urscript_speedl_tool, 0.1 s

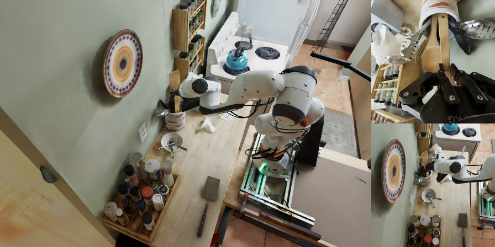R -48 853 989, -33 68 65, -89 1 -47, 22. Camera 1193, 0 75 66, 100 0 0

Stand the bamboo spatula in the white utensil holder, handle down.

speedl(in_tool([0.109, 0.002, 0.093, 0.00, 0.00, 0.00]), a=5)
rq_move(255)
